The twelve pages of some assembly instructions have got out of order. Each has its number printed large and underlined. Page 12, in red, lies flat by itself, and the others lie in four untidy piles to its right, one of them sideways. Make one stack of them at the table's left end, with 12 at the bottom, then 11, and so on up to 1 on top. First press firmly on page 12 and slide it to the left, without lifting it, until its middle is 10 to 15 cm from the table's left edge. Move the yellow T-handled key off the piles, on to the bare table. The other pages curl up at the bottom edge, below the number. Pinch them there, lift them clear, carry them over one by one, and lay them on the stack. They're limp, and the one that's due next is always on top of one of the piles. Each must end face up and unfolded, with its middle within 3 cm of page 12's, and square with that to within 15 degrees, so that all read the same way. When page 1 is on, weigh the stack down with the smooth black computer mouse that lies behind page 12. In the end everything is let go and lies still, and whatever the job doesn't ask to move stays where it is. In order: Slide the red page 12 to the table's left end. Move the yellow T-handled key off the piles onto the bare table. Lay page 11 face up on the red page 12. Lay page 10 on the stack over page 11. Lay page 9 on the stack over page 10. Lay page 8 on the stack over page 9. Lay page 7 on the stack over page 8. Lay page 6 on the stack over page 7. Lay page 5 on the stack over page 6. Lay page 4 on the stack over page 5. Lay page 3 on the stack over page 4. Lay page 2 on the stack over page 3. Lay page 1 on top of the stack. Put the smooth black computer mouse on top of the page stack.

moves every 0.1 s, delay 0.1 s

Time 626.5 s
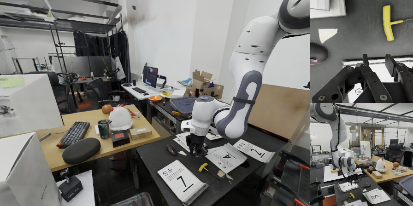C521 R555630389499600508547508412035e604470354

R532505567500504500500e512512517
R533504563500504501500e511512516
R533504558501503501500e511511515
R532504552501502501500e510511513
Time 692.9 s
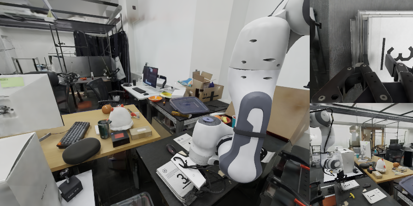C521 R542636352495600507442491581035e584473328

R508476496
R510487495
R509493496
R507494498
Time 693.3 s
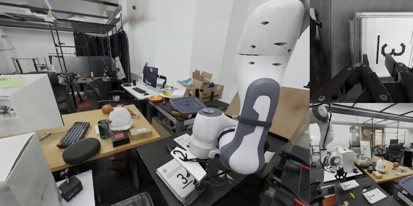C521 R542630352495600507442492581035e587466327

R502495499
R500496500
R498497501
hold
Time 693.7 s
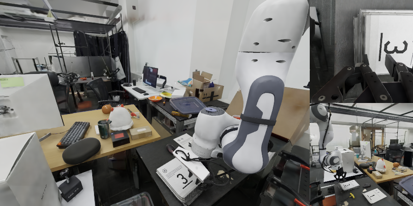C521 R544629351496600507442492581035e588465326

hold
hold
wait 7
R508502506501495500500
R517502512501489500500
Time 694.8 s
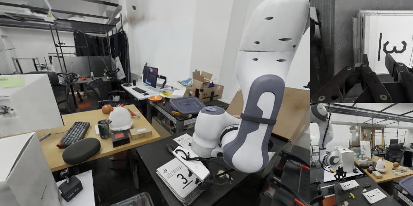C521 R544628351496600507441492580035e588464327

R529502519501482499500
R536502523501478499500
R541501526500476500500
R542500526500475500500
